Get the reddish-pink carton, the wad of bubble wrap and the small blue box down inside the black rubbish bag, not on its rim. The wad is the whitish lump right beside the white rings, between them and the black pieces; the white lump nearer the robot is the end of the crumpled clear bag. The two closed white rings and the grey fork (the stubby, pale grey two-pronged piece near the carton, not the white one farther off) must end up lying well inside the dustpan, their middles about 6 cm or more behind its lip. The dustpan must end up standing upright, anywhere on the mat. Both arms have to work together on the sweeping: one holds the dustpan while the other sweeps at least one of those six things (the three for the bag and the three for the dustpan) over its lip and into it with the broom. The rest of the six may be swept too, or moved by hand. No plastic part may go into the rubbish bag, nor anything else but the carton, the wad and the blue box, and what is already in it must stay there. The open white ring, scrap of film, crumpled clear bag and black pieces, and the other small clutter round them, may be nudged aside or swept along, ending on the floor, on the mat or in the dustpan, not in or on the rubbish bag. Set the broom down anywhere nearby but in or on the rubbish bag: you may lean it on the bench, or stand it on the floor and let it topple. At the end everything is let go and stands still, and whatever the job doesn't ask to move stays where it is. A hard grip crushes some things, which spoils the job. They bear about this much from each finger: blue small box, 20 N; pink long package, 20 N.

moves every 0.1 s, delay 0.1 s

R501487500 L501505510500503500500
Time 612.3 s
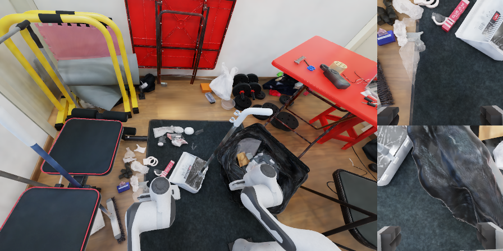C554 R618725305502600500598498519079e639639192 L497725284498600501599502516079e516639171

R502474500500502500500 L502510520499506499500
R507451497500505500500 L503519538498511499500
R513432493499507500500 L504529553497516498500
R523417487499511500500 L504540568496519498500
R532410482499514500500 L504549578494521498500
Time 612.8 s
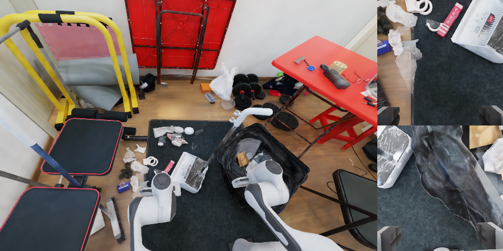C554 R619712306502600501599498515079e639641189 L498728292498600503600502506078e514636180

R541411476499517500500 L504556583494522498500
R547414473499519500500 L503561585494523499500
R552419470499521499500 L503565585495522499500
R555423468498522499500 L502566584496522499500
R557426467498523499500 L501567581496521500500
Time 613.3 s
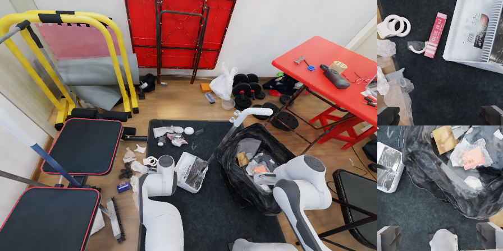C554 R634680298500600502600500494079e637646179 L501745319500600499598500480078e510634216

R559429466497524499500 L501568579497521500500
R561431465497524500500 L502565573498519501500
R562433465497525500500 L502561567499518501500
R564434465497525500500 L502550554499514501500
R565435466496526500500 L502540543499512501500
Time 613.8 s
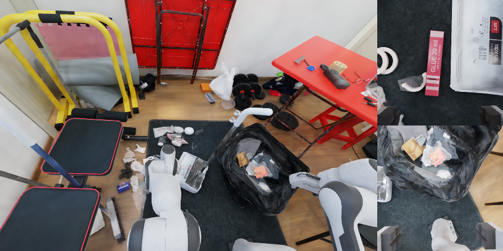C554 R656653284500600503594501465079e633647178 L502766342499600497591499459078e508645246

R561440469496524500500 L500525529500508500500
R557445473496523501500 L500514518500505500500
R546456480495519501500 L499507511500504500500
R536465486495515500500 L499504506
R522478494495510500500 L499504504
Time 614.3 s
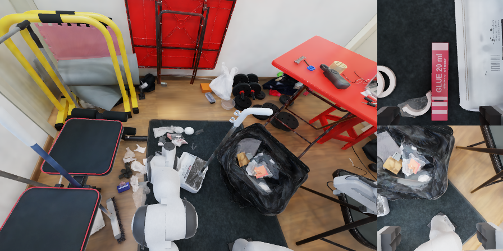C554 R677634272500600504581502442079e632643184 L502773350499600497588499453078e507652256

R512487499495506500500 L500505503
R506493500496504500500 L500505502
R503497499496503500500 L500505502
R503498498496502500500 L499503501
R502498497497502500500
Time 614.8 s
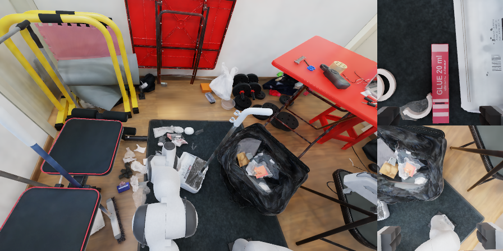C554 R681630272500600503578501437079e633641189 L502774351499600497587499451078e507653257

R502498498
R502499499
hold
hold
hold
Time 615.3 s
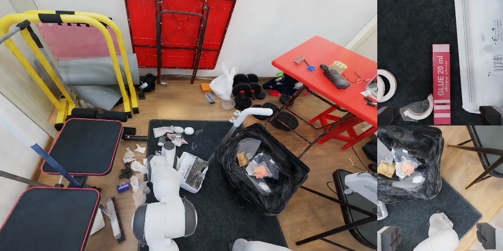C554 R682629271500600500577500436079e633640190 L502774351499600497587499451078e507654257

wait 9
L501508503500499501474
L503517507499500501474
L503527508499499501487
L503536509499499501508
L503540509
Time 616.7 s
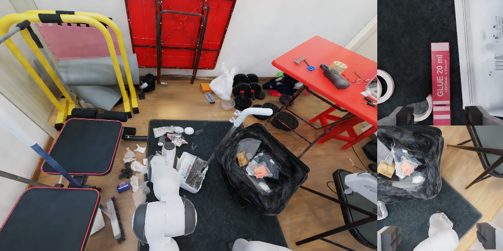C554 R682629271500600500577500436079e633640190 L502777351499600495587499451051e507655259

L502541509
L502541509
L502540508
L501537508502498501500
L500535508502498501500
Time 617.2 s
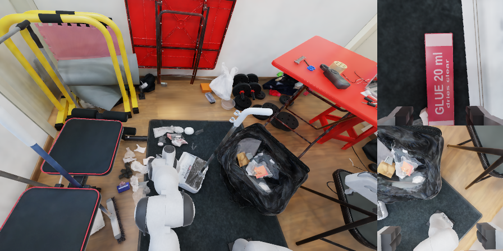C554 R682629271500600500577500436079e633640190 L502790351499600493587497450051e506662265

L500528506503498501500
L500521504503498501500
L500514504503498502500
L499508505502498502500
L499506505502498502500
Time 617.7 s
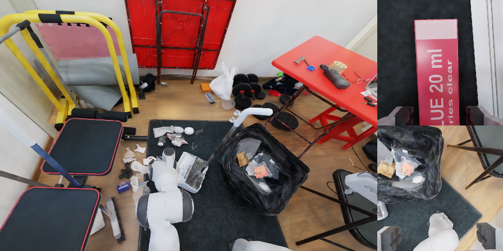C554 R682629271500600500577500436079e633640190 L503797351499600493586497450051e506666268

L499505505502497501500
L499505505502497501500
L499505505502497501500
L500505505502498501500
L500505504
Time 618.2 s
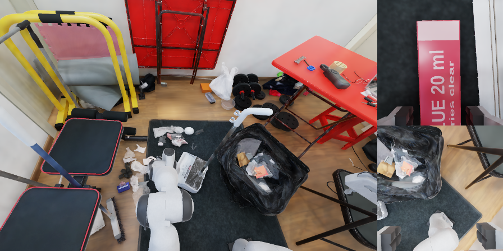C554 R682629271500600500577500436079e633640190 L502798351499600494587498451051e506666268

L500504502
L500502501
hold
hold
hold
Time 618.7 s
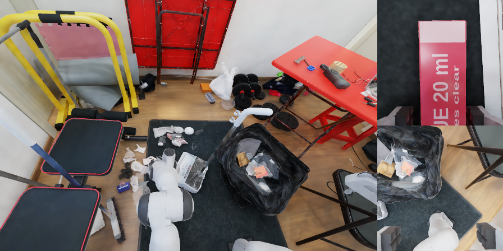C554 R682629271500600500577500436079e633640190 L502799352498600495587499452051e506667269

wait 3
L500499499500500500479
L500499499500500500479
L501499499500500500491
hold
hold
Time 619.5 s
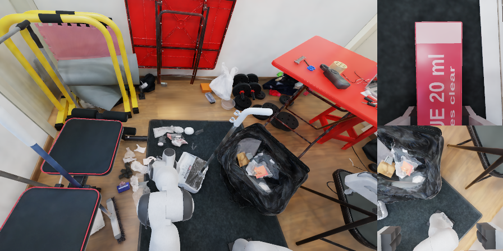C554 R682629271500600500577500436079e633640190 L502799352498600496587499452029e506667269

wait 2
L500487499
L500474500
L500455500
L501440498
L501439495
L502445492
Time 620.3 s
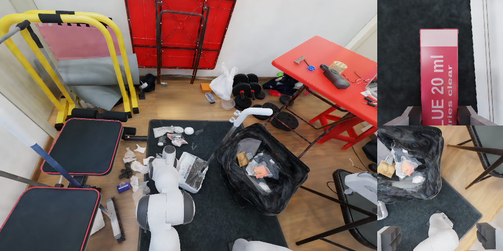C554 R682629271500600500577500436079e633640190 L502789355498600497588501452031e507663266

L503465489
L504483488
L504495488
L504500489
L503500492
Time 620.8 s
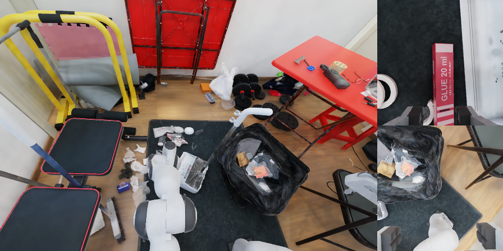C554 R682629271500600500577500436079e633640190 L502778354497600497587501452031e507656260

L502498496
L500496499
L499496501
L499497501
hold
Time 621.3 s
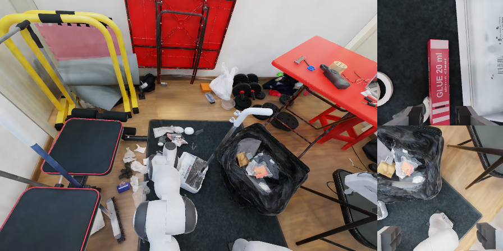C554 R682629271500600500577500436079e633640190 L503777352498600495587500451031e507656259

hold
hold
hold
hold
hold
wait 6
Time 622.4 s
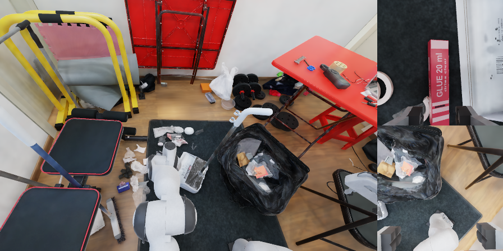C554 R682629271500600500577500436079e633640190 L503777352498600495588499452031e507655259

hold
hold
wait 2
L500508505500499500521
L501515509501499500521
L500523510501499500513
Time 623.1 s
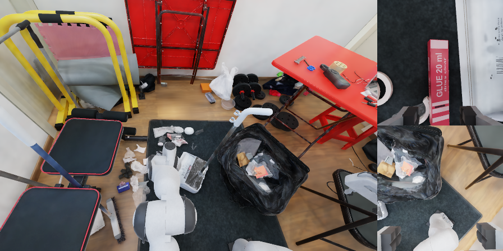C554 R682629271500600500577500436079e633640190 L503778352499600495588499452046e507656259

L500529511
L500532510
L499533509
L499532509
L498531509
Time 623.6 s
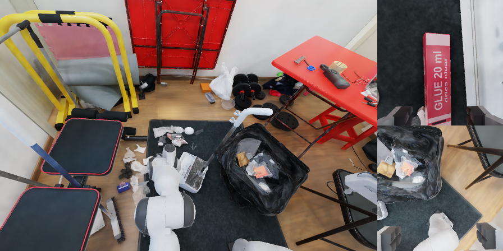C554 R682629271500600500577500436079e633640190 L503787352499600495587498452053e506660264

L498529509
L498528509
L498521507
L498514505
L500508504
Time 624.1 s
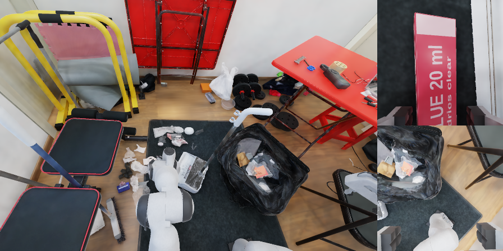C554 R682629271500600500577500436079e633640190 L503797352500600494588497452053e506666268

L502503504
L504501503
L506501502
L508501501
L509501500
L507501500
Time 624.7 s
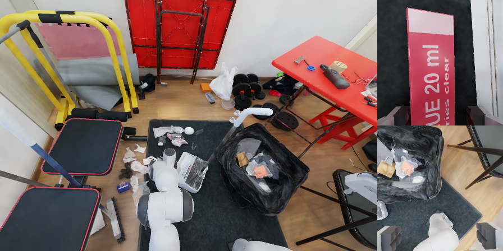C554 R682629271500600500577500436079e633640190 L504798351500600495587497451053e506666268

L505501500502498501500
L504500500502498501500
L503500500502498501500
L503500500
L502500500
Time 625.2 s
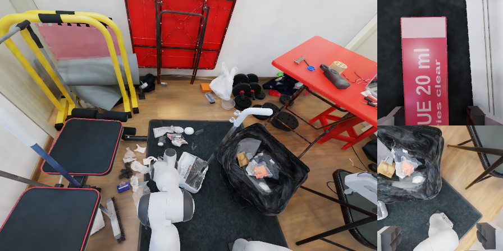C554 R682629271500600500577500436079e633640190 L505798351500600496587498452053e507666268

hold
hold
L498499500
L498499500
L498499500
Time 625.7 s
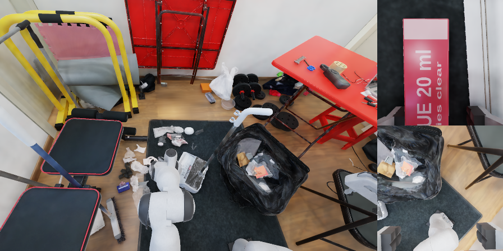C554 R682629271500600500577500436079e633640190 L506799351500600496588499453053e507666269

L498499500
L498499500
L499499500
hold
hold
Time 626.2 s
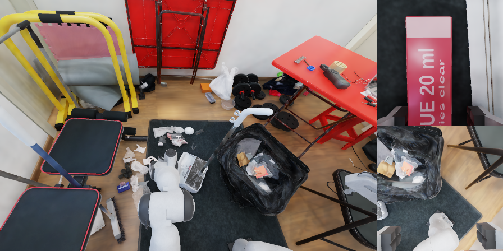C554 R682629271500600500577500436079e633640190 L505799351499600496588499452053e507666268

hold
L497499502
L493500503
L494500503500500500478
L495500503500500500478
L497500503500500500492
L499500503
L499500503
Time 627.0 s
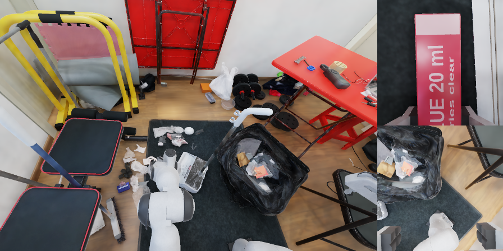C554 R682629271500600500577500436079e633640190 L504799351499600496588500453029e507666268

L499500503
L499500503
L499501503
L499501503
L499502502
L499502501
L499502500
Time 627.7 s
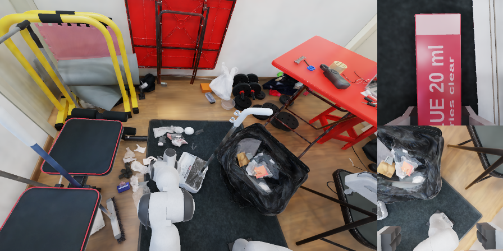C554 R682629271500600500577500436079e633640190 L504798352498600497588500453029e507666268

L500503500
L500503500
L500502500
hold
hold
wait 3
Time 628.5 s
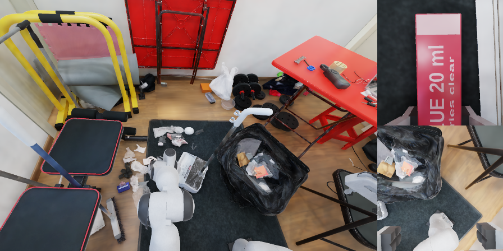C554 R682629271500600500577500436079e633640190 L504799352498600496588500453029e507666268

hold
L501488500
L501476500
L502456500
L502439499
L502437497
L501442495
L501462492
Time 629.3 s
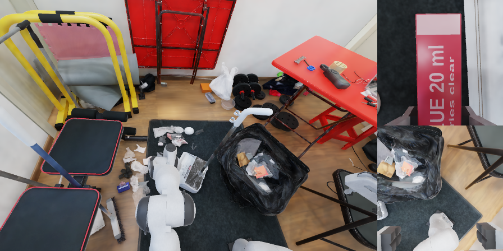C554 R682629271500600500577500436079e633640190 L504785355498600496588500453029e507661264

L502479489
L502492488
L503498488
L503498489
L502497490
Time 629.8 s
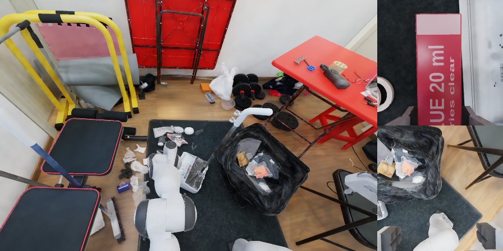C554 R682629271500600500577500436079e633640190 L504778355498600496588500453029e507657261

L502495492
L501494494
L501495497
L501498499
hold
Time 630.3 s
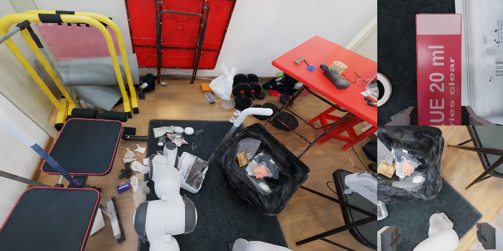C554 R682629271500600500577500436079e633640190 L504777352498600496588500452029e507656259

L501502502
L501503502
L500502502
L500502502
L500502502
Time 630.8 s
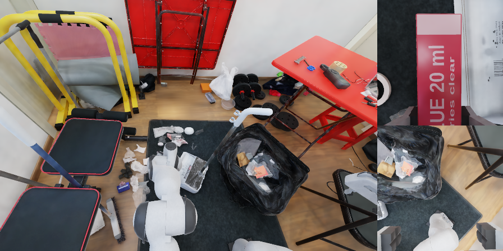C554 R682629271500600500577500436079e633640190 L504777352499600496588499453029e507655259

L500502502
L500502502
L500502502
L500502502
L500502502
L500502502
L500501502
L500500502
L500500502
L500499502
L500499502
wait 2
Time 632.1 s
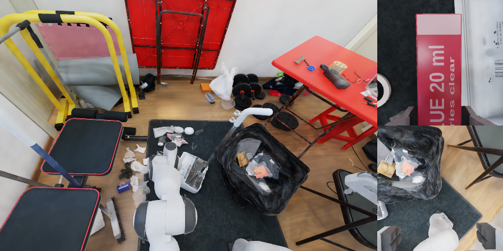C554 R682629271500600500577500436079e633640190 L504777353499600497588500453029e507655259

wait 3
L504493491499497501500
L508487482499493501500
L517474465499485502500
L524461449498478503500
L532448433498473504500
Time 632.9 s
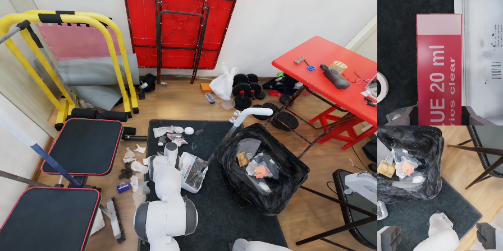C554 R682629271500600500577500436079e633640190 L507776351499600496591499459029e508653256

L536439423498470505500
L540437418498468505500
L542438416498466505500
L546442419498466504500
L549445422498466504500
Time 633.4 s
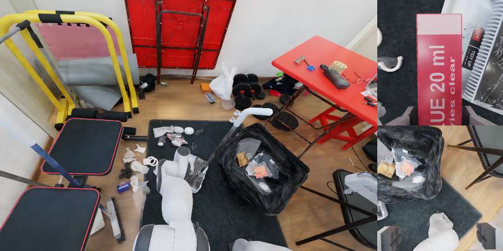C554 R682629271500600500577500436079e633640190 L523757330497600492600503492029e514640236

L555450428498467503500
L559453433499467503500
L565458442499468503500
L569462449500469503500
L575469460500471502500
